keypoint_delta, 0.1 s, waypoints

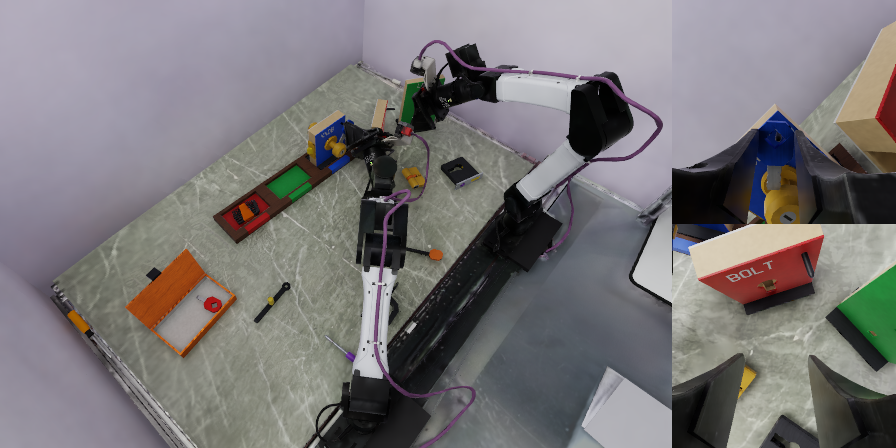R 217 802 849, -70 64 33, 48 7 87, 57. L 50 803 821, -25 -31 92, 60 70 39, 32. Camera 939, 0 84 54, 100 0 0

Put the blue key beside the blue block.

R500500499501499504497499497 L491504507479481488517526513
